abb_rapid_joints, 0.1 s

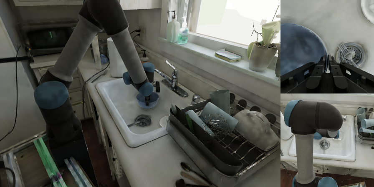R joints -181 -50 119 -161 -86 30, 528 146 -99, 4 7 -100, -50 -86 -8, 5. Camera 82 -623 555, 38 75 -54, 89 -46 -1
MoveAbsJ [-180.5,-50.4,118.7,-160.7,-85.8,29.5], vmax, fine, tool0;
g_MoveTo 4.9;

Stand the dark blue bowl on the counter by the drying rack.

MoveAbsJ [-180.5,-51.3,118.9,-160.1,-85.9,29.6], vmax, fine, tool0;
g_MoveTo 0.0;
